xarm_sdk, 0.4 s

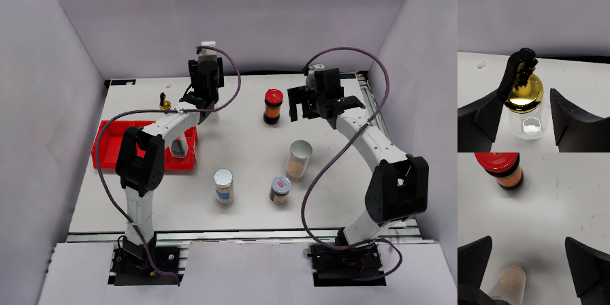R 426 -209 195, 73 17 -67, 22 -97 0, 86. L 572 113 232, 98 10 -19, 10 -99 -2, 56. Camera -199 17 952, 53 3 -85, -1 -100 -4
right.set_servo_cartesian([426.1, -208.9, 194.9, 179.8, -48.3, 13.1])
right.set_gripper_position(846)
left.set_servo_cartesian([572.0, 113.4, 232.2, -174.5, -78.7, 0.4])
left.set_gripper_position(554)

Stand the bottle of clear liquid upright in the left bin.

right.set_servo_cartesian([426.1, -208.9, 194.8, 179.8, -48.4, 13.1])
right.set_gripper_position(847)
left.set_servo_cartesian([571.0, 114.0, 232.3, -174.6, -78.7, 0.4])
left.set_gripper_position(0)
